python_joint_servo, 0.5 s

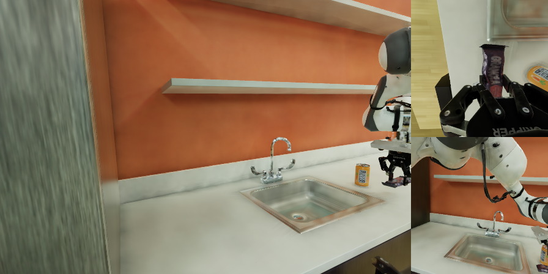R joints -44 40 -14 -92 11 132 25, 399 -575 72, 0 -1 -100, 100 3 0, 41. Camera -54 463 398, 92 -36 -14, -37 -93 -3
arm.servo_j([-0.761, 0.698, -0.242, -1.599, 0.192, 2.296, 0.430])
arm.gripper.move(0.041)

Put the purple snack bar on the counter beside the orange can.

arm.servo_j([-0.810, 0.869, -0.228, -1.408, 0.225, 2.263, 0.441])
arm.gripper.move(0.000)
